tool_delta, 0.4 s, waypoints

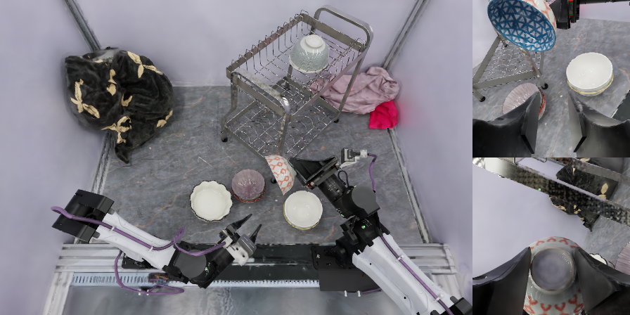R 138 682 373, -58 -19 79, 12 94 31, 51. L 22 728 219, 72 -6 69, 68 28 -68, 31. Camera 954, -3 87 50, 100 3 0

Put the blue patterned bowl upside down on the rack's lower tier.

R543526475496488468460 L462507535480470515501
